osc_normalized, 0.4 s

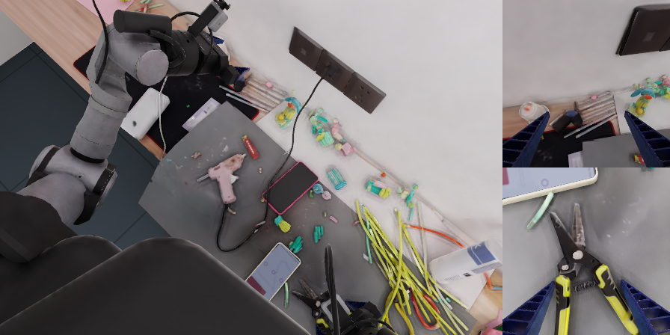R 194 -235 17, 12 36 -93, 95 -31 0, 90. L 539 313 195, 77 -22 -60, -26 -96 1, 103. Camera 158 -19 847, 25 18 -95, 59 -81 0

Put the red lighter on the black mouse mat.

[0.026, -0.171, 0.331, -0.010, 0.009, -0.076, -0.72, 0.000, 0.000, 0.000, 0.000, 0.000, 0.000, -1.00]
